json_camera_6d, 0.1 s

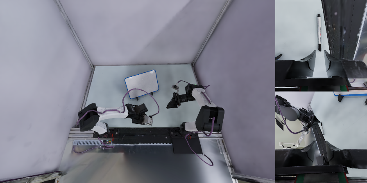R 228 107 828, -91 21 36, 33 -13 93, 36. L 4 241 898, 37 53 77, -22 85 -48, 29. Camera 948, -3 -51 -86
{"right": {"position": [0.228, 0.107, 0.828], "rotation": [-0.240, -0.970, -0.047, 0.335, -0.128, 0.934], "gripper": 0.036}, "left": {"position": [0.004, 0.241, 0.898], "rotation": [0.904, -0.006, -0.427, -0.221, 0.848, -0.481], "gripper": 0.029}}

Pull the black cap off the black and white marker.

{"right": {"position": [0.228, 0.107, 0.828], "rotation": [-0.240, -0.970, -0.048, 0.335, -0.129, 0.933], "gripper": 0.036}, "left": {"position": [-0.001, 0.253, 0.923], "rotation": [0.914, -0.004, -0.405, -0.215, 0.843, -0.493], "gripper": 0.027}}
